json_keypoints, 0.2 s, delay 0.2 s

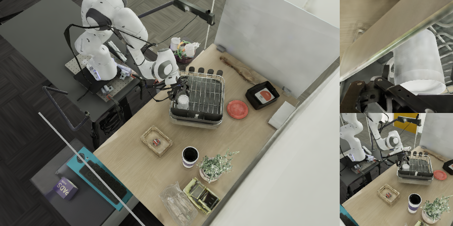R 561 130 319, 53 -11 -84, 19 98 -1, 86. Camera 999 -508 1687, -29 34 -90, 76 65 1
{"arm": {"points": [497.0, 143.4, 419.3, 550.7, 77.8, 319.1, 571.2, 182.0, 318.2]}}

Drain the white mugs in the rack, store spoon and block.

{"arm": {"points": [497.1, 142.5, 425.1, 550.9, 76.2, 325.5, 572.1, 180.1, 324.2]}}
